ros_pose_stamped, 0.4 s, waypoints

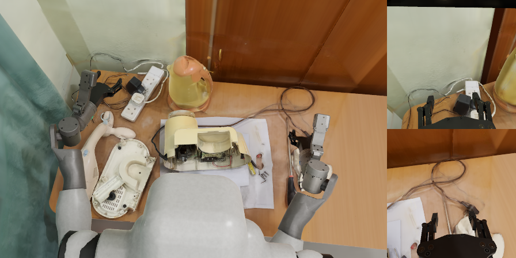R 447 -336 155, 75 -9 -65, -11 -99 2, 58. L 571 340 210, 93 -23 -29, -25 -97 -3, 72. Camera -10 8 1265, 37 2 -93, 9 -100 1
right_pose: {position: {x: 0.4472, y: -0.3356, z: 0.1547}, orientation: {x: 0.908, y: -0.047, z: 0.415, w: 0.030}}
right_gripper: {position: 0.0580}
left_pose: {position: {x: 0.5705, y: 0.3398, z: 0.2095}, orientation: {x: 0.797, y: -0.109, z: 0.591, w: 0.065}}
left_gripper: {position: 0.0724}

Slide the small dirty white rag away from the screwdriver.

right_pose: {position: {x: 0.4381, y: -0.3459, z: 0.1106}, orientation: {x: 0.906, y: -0.208, z: 0.359, w: 0.084}}
right_gripper: {position: 0.0455}
